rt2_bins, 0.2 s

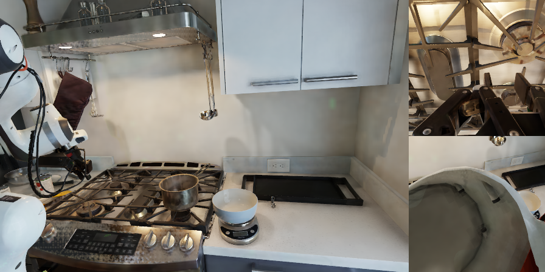R 376 427 207, 32 14 -94, -40 92 0, 35. Camera -12 -566 587, 75 61 -25, 61 -79 -8

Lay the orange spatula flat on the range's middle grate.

0 119 150 126 132 126 122 155
